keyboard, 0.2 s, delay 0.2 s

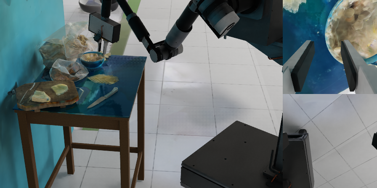R 486 863 2320, 2 100 -1, 67 0 74, 82. L -183 795 1923, -14 98 12, -76 -18 62, 25. Base. Head 32 43. Camera 895, 0 47 88, 100 0 0

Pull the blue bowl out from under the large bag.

L> a3 f15 e1 x1
